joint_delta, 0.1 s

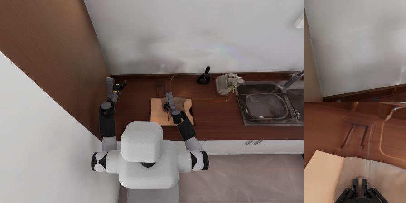R joints 6 20 -22 -100 30 46 -16, 521 -135 38, 75 17 -64, 23 -97 0, 10. L joints -11 9 -1 -117 -8 50 -6, 574 222 291, 96 -13 -23, -13 -99 -2, 70. Camera -136 -35 1255, 49 2 -87, -1 -100 -2

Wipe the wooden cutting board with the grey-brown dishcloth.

R472515539490510491493490
